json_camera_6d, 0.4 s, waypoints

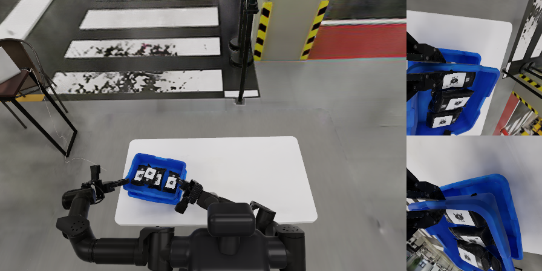R -133 258 1402, -39 -10 92, -80 -46 -39, 16. L -441 260 1396, 51 -9 86, 84 -15 -51, 18. Camera 1451, -3 -57 -82
{"right": {"position": [-0.133, 0.258, 1.402], "rotation": [-0.463, 0.881, -0.099, -0.798, -0.463, -0.385], "gripper": 0.016}, "left": {"position": [-0.441, 0.260, 1.396], "rotation": [-0.175, -0.984, 0.005, 0.844, -0.153, -0.514], "gripper": 0.018}}

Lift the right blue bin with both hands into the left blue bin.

{"right": {"position": [-0.133, 0.258, 1.407], "rotation": [-0.457, 0.883, -0.112, -0.802, -0.463, -0.378], "gripper": 0.000}, "left": {"position": [-0.440, 0.266, 1.404], "rotation": [-0.189, -0.982, 0.029, 0.841, -0.177, -0.511], "gripper": 0.000}}
